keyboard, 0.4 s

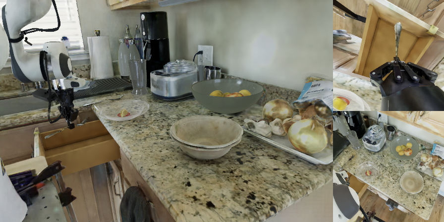R -431 393 898, 1 100 -1, -78 1 63, 6. Camera 360, -2 36 93, 100 5 0

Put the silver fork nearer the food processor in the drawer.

> f46 s1 x6
